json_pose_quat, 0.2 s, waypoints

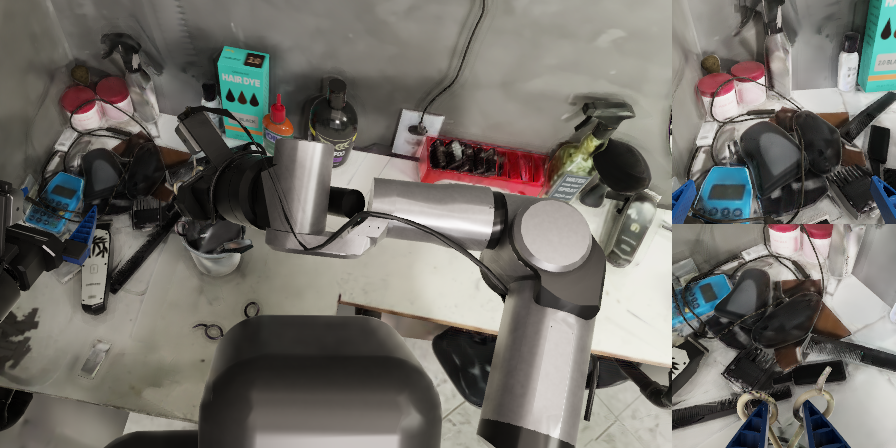R 468 123 149, 51 55 -66, 72 -70 -2, 19. L 440 318 126, 93 -25 -27, -26 -96 -2, 101. Camera -6 -2 863, 50 -10 -86, -3 -99 10
{"right": {"position": [0.468, 0.123, 0.149], "rotation": [0.170, -0.842, -0.350, -0.374], "gripper": 0.019}, "left": {"position": [0.440, 0.318, 0.126], "rotation": [0.071, 0.790, -0.113, 0.599], "gripper": 0.101}}

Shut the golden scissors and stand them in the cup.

{"right": {"position": [0.464, 0.121, 0.137], "rotation": [0.167, -0.844, -0.351, -0.370], "gripper": 0.000}}
